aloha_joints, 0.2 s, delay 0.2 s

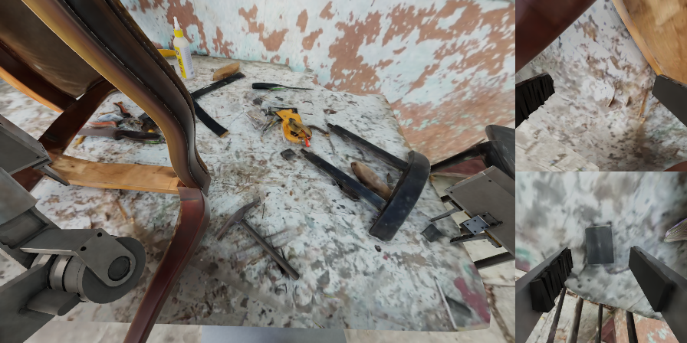R joints 142 -44 -123 -112 70 130 -50, 344 -403 47, 0 1 -100, 92 39 1, 53. L joints 35 94 -110 -102 48 142 -7, 427 545 99, 4 2 -100, 66 -75 1, 96. Camera 243 122 482, 53 -10 -84, -5 -100 8
[0.618, 1.640, -1.919, -1.772, 0.846, 2.485, -0.119, 1.00, 2.480, -0.767, -2.139, -1.957, 1.216, 2.270, -0.874, 0.55]

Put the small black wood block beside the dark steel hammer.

[0.618, 1.640, -1.919, -1.772, 0.846, 2.485, -0.119, 0.99, 2.465, -0.757, -2.160, -1.953, 1.201, 2.236, -0.910, 0.54]
